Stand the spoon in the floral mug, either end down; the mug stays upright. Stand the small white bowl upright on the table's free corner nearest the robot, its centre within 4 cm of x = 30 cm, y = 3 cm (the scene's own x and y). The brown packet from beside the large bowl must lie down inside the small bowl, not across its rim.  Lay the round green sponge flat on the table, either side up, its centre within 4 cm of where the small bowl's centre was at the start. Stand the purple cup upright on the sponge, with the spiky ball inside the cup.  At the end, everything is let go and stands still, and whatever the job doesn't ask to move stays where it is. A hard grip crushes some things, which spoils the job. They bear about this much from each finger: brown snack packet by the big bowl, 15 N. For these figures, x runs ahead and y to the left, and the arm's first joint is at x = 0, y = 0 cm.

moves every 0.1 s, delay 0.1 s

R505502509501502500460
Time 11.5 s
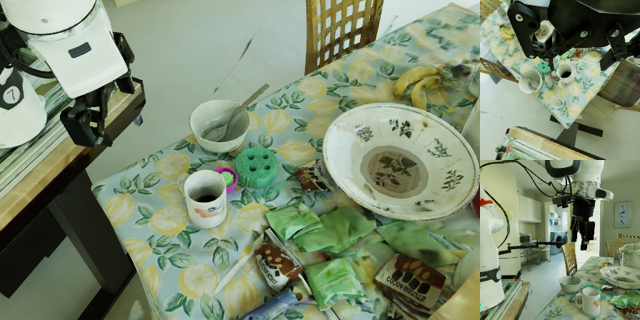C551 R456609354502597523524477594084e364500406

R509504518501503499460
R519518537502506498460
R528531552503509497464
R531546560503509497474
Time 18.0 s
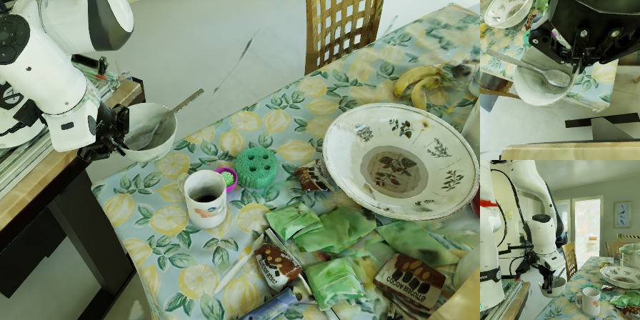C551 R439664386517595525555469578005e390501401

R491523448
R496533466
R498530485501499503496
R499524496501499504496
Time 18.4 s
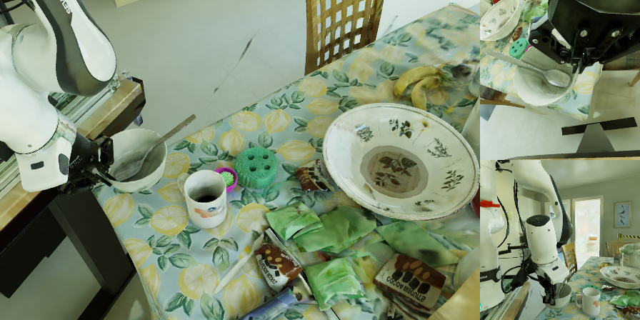C551 R435667368522594525557467575005e395503393

R500516499501499503496
R501508500
R502504501
R501502501
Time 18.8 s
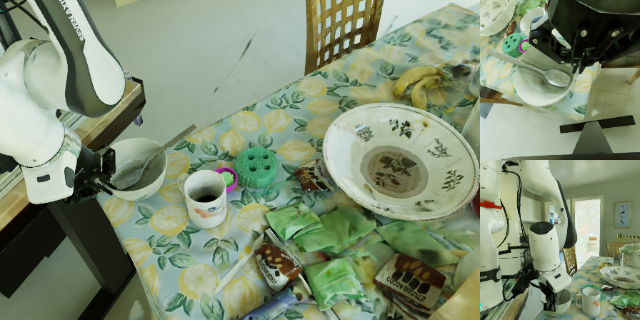C551 R435672367520595526558468575005e402506389

R500502502
R500502502
hold
hold
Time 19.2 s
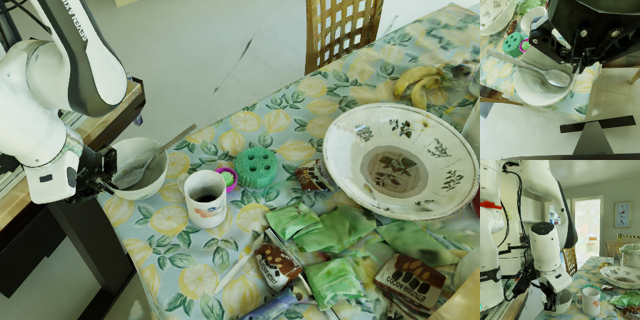C551 R435672368520595526557467575005e402506389

hold
R499500498
R499499498
R499499498
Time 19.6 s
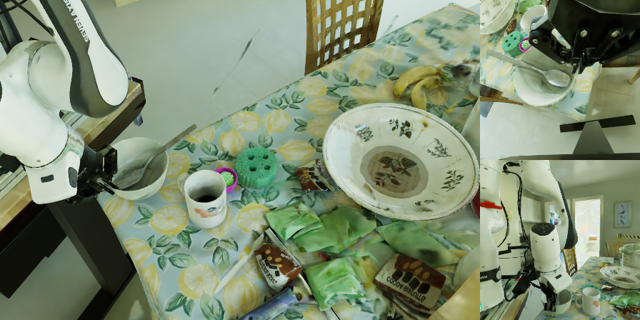C551 R435672368519595526557468575005e403506389

hold
hold
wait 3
R501508501
R501516501
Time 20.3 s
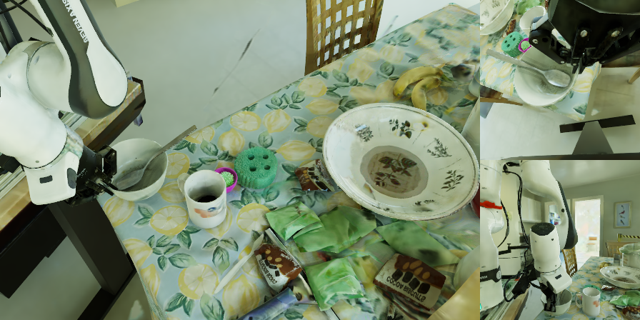C551 R435672368519595526558468575005e404507389

R501521501
R501524501
R501519501
R501514502
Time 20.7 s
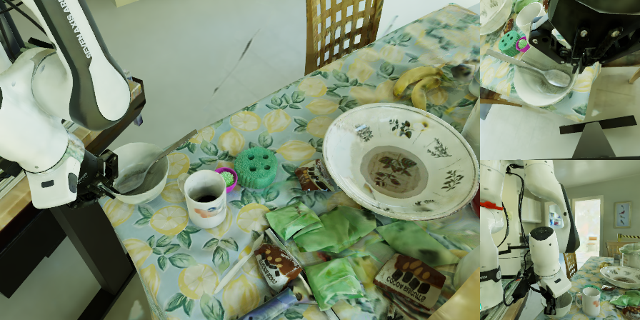C551 R435675367520595525558467575005e407508388

R502508502
R502504503
R502502503500499500531
R501502503500499500531
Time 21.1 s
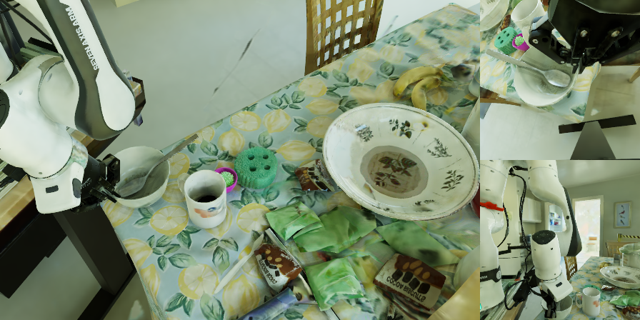C551 R435678367519595526558468575005e411511386

R500502502500500500530
R497502501500500500520
R496502500500500501511
R495502499
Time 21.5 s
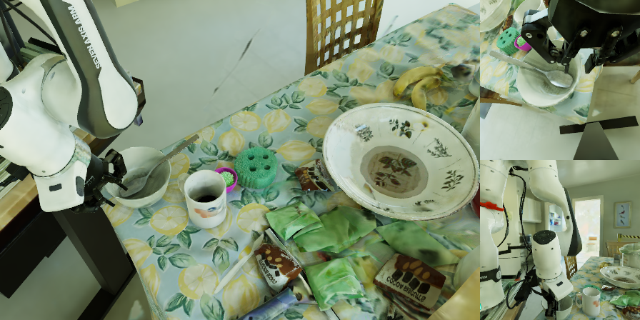C551 R437678368520595526557467575034e411511386

R495502499
R496502499
R496502500
R497501500
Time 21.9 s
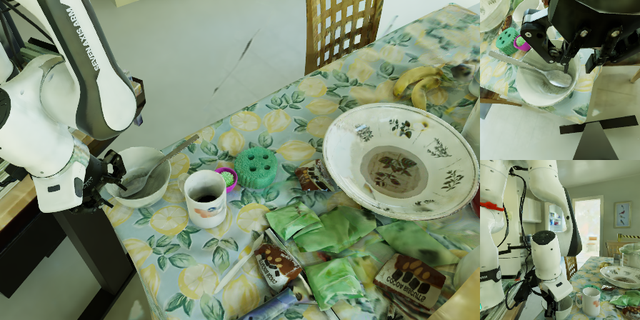C551 R436679368520595526558467575036e411511386

R498501500
hold
hold
hold
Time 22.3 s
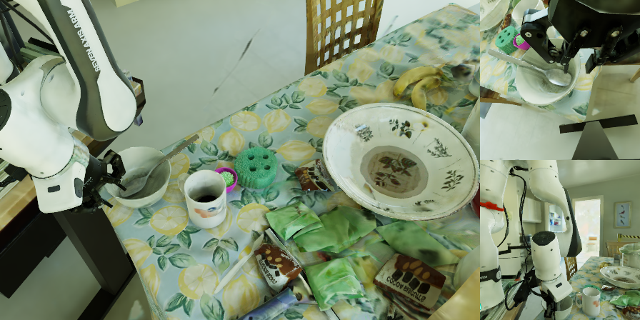C551 R436679368519595526558467575036e411511386

R497489496
R495479493
R494468492499498501508
R495458492498496501508
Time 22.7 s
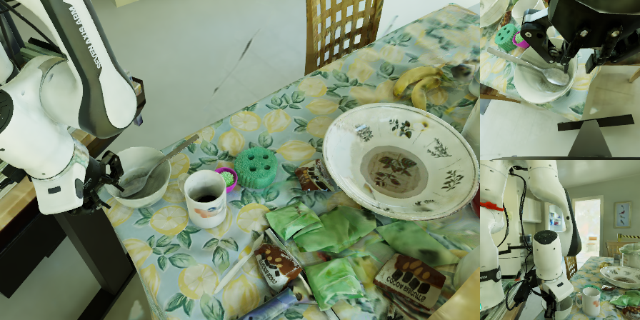C551 R434678367516595527556469577037e409510386

R502455500495488503507
R509456509493480504500
R521459523492475506500
R530462533492473508500
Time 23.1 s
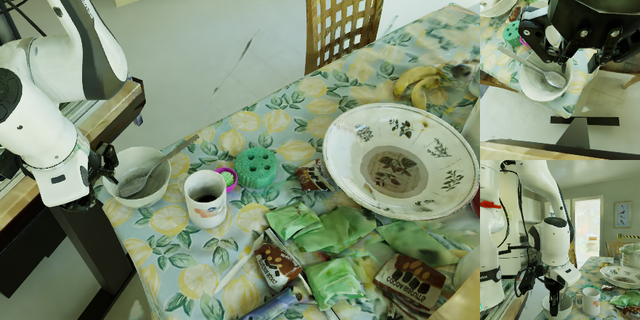C551 R435668364506597524543476587044e398504391

R542465545492472509500
R550468552492472509500
R558471556493473510500
R562473556493474510500
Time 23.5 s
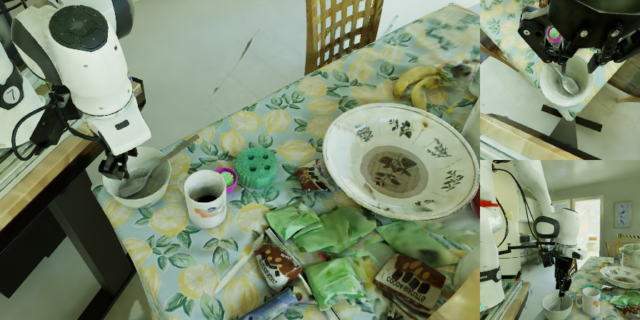C551 R447659376492599514514487598044e391501399

R561478552493474511500
R559484548492473513500
R549494539492472514500
R542503532491471515500
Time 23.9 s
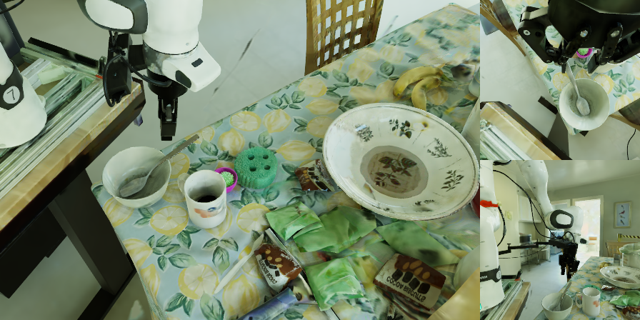C551 R465651392481598501483496599044e395502403

R530512521491472514500
R521517513491473514500
R509523505493481511500
R501525499495488508500
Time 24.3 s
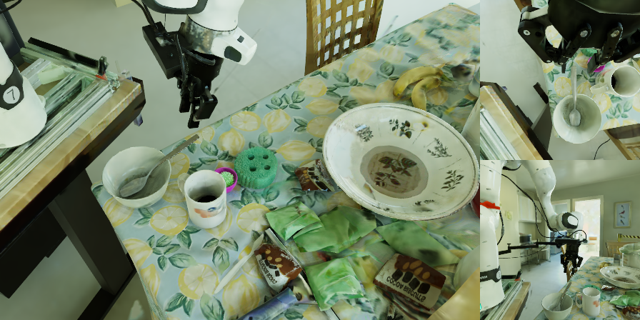C551 R473653399474595487457501590044e406506404

R498518497497494506500
R499509496498498504500
R502502498
R503498498
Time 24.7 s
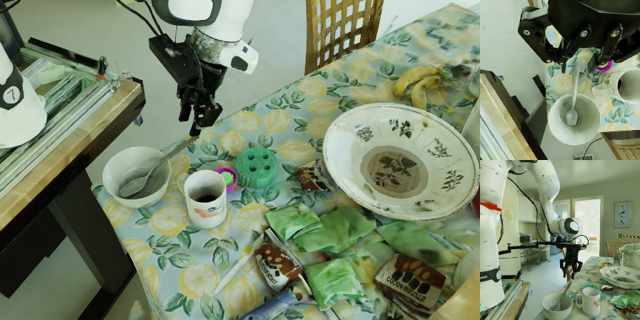C551 R473660399469593481447500585044e414509404

R502497498
R501497498
R500497498
R499498498
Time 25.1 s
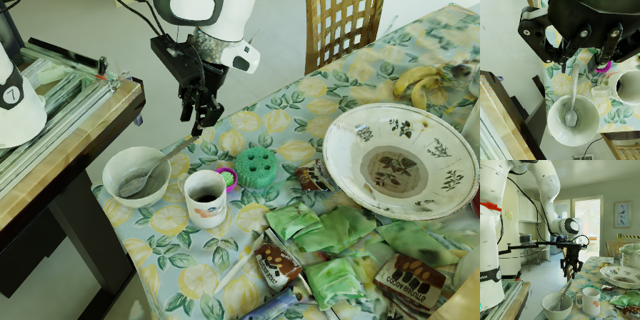C551 R473660399469593481447500585044e414509404

hold
hold
hold
hold
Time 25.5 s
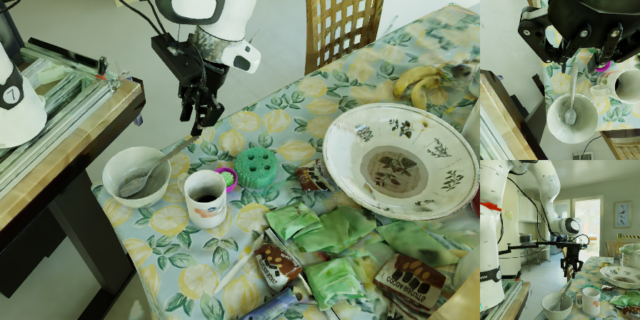C551 R473659398468593480447501585044e414510404

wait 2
R498510498
R495519496
R493528494500501499500
R493535494
R492533495
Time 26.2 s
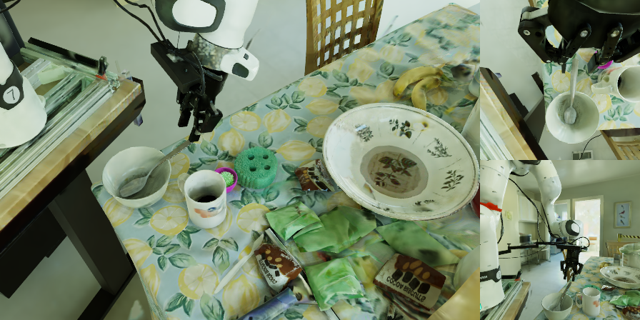C551 R472663397467592479447500585044e417511404

R492529497
R495519499500502498460
R498510501500502498460
R500504502501501497460
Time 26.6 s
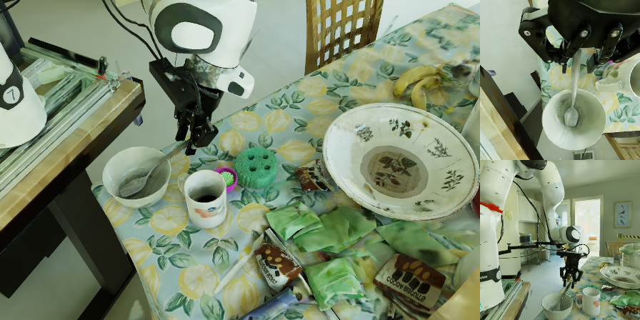C551 R470671395466592479448500585042e422514403

R502501503501501497469
R502501503501500497478
R501501502501501497484
R501501502501500497484
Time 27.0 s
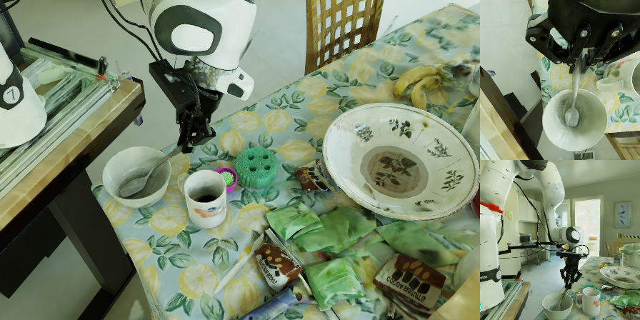C551 R469672395466592479448500586016e422515403

R500501502501500498484
hold
hold
hold
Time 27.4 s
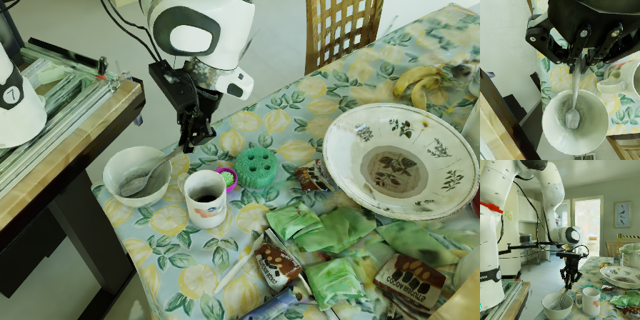C551 R470672396468592480448500586016e422515403

hold
hold
hold
hold
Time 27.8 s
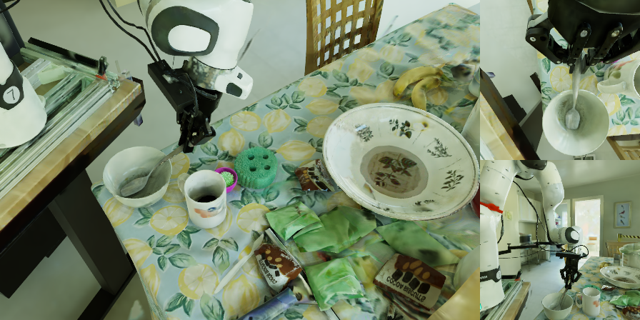C551 R470672396468593480448501585016e422514403

hold
R500488500
R500476500
R504467492498508498490
R506461484497515496490
R510459472496524493490
R512459463495530492490
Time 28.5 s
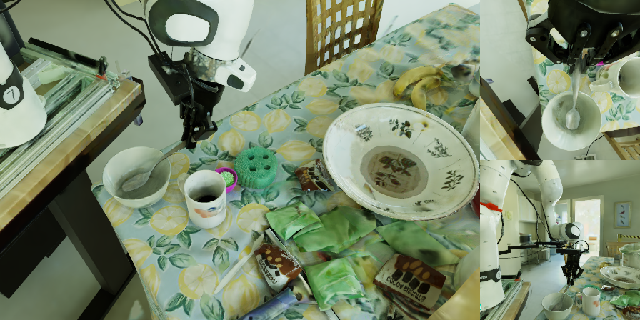C551 R473665393471594480455505589016e417511402

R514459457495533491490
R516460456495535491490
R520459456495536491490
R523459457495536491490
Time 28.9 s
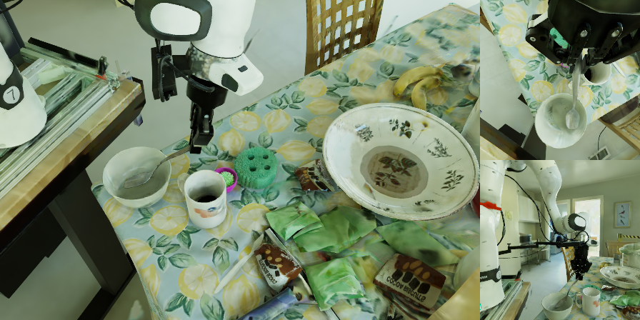C551 R478654379477596483488514598016e409507400

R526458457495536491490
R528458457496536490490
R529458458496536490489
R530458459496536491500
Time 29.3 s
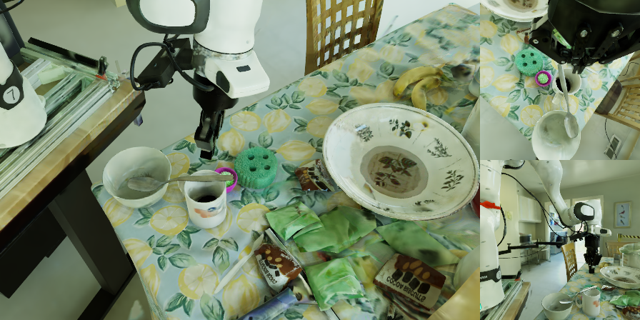C551 R487642365485598484526519595002e405505398

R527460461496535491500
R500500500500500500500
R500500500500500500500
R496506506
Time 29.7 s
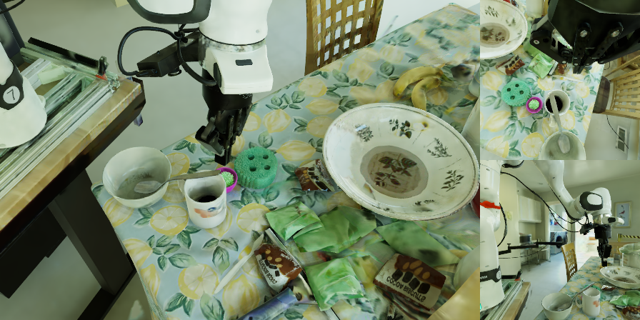C551 R492634355490598483549520585000e403505397

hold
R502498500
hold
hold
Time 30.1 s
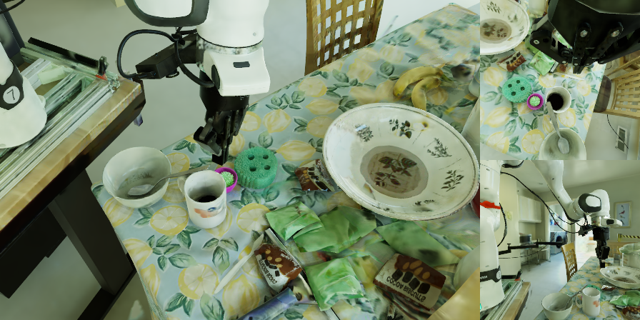C551 R492635356490598483548520585000e403505397

hold
R497499508501497502540
R493499517502494503540
R484507535505485505540
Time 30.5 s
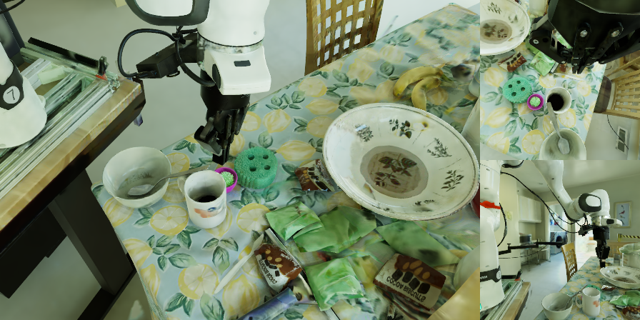C551 R492635356490598483548520586007e403505398

R476515551507477507532
R472533554510471508523
R473548551511469509514
R480550533509476506505
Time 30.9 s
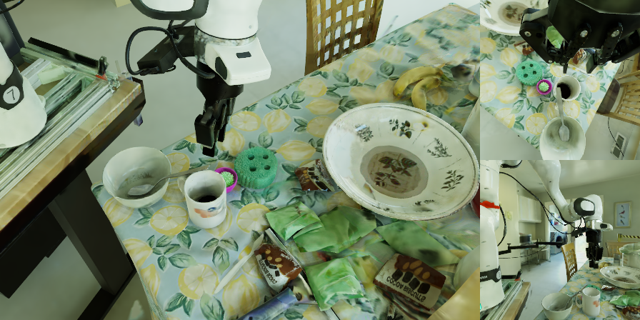C551 R488640368487598485527518595042e403505399

R487549517507483504500
R494535507505490502500
R498522503504495501500
R500511501503497500500
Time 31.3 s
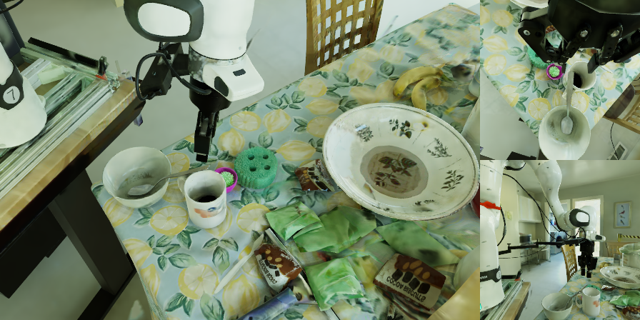C551 R483651374484598488510514598044e407506399

R501505501503498500500
R501503500503498500500
R501503500503499500500
R501503500
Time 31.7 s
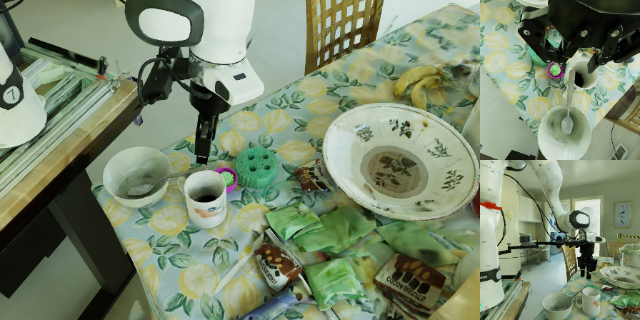C551 R483652375484598488509513599044e408507399

R501503501
R501503502
R501503502
R501502502
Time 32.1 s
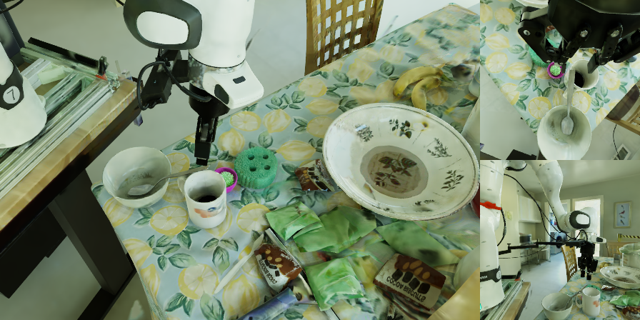C551 R483653374484598490509511599044e409507399

hold
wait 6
R498509499
R496518499
R495525498
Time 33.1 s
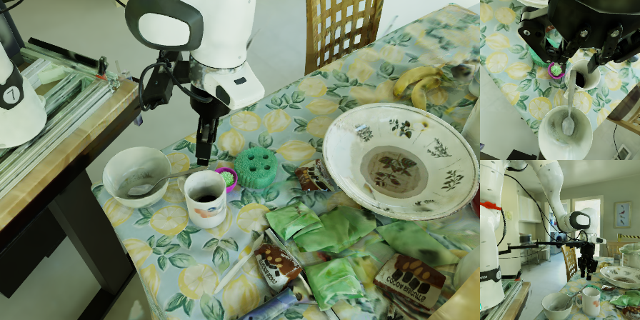C551 R483654375484598490508511599044e410508398

R494529498
R494526497
R494522497
R495513497499500499460
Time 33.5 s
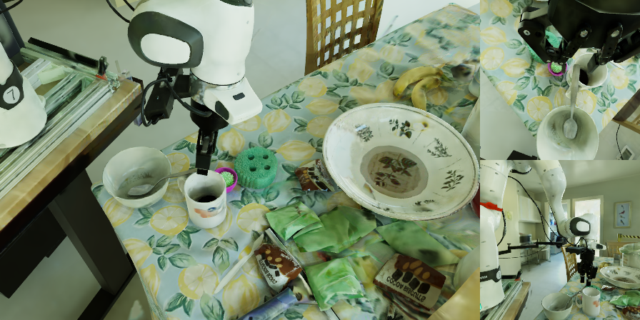C551 R482662375484598491508510599044e414510397

R496507497498499499460
R496502497498499499460
R496500497498499499469
R496499497498499500478
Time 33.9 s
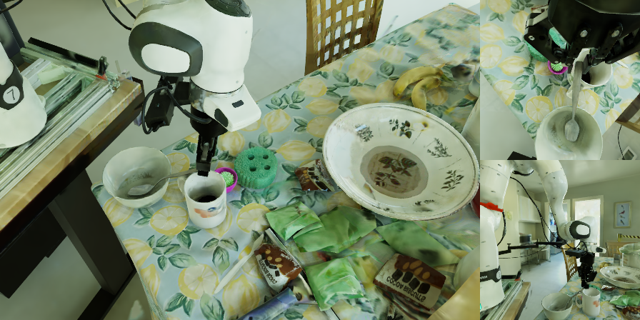C551 R482664375484598492509510599018e417512397

R496499497498499500486
R496499497498500500486
R496499497499500500486
R496499498
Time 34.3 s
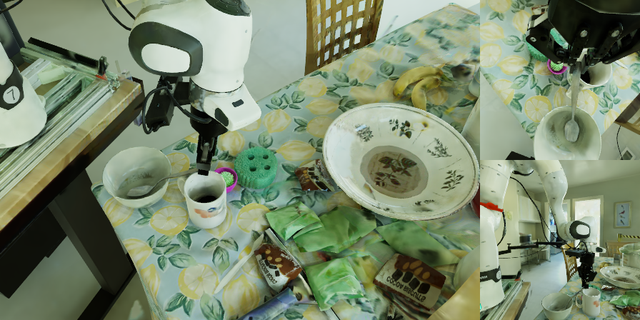C551 R482664374484598491507510599015e417512397

R497499498
R498498500
R500498501
R500498501
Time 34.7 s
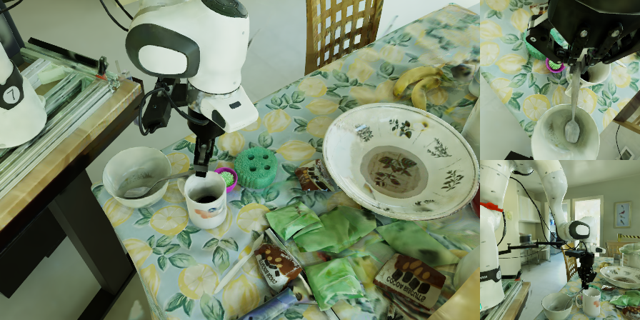C551 R481665374484598490508511599015e416511397

R501498502
R501498502
R501498501
R500498501
hold
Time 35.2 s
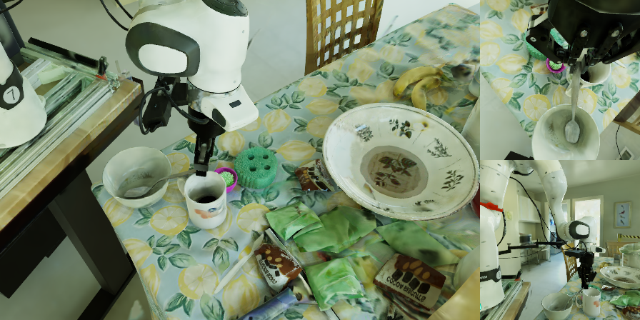C551 R481664374485598490507511599014e416511397

hold
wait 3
R500494500
R500488500
R500481500
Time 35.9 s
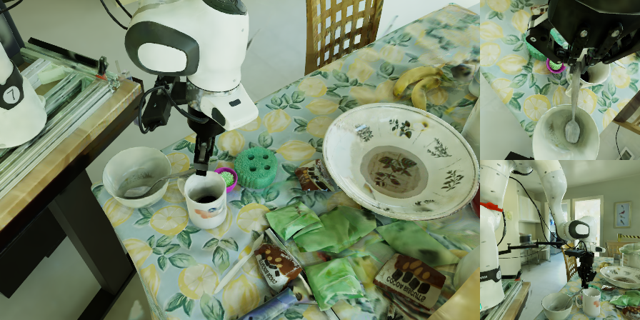C551 R481664374485598490508511599014e415511397

R499475501
R498473501
R498474502
R497482503
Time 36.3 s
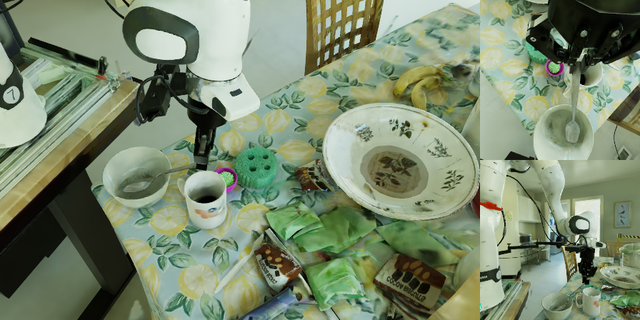C551 R482658373485598489508512599014e411509398

R497490504
R497497504
R498500504
R498501503
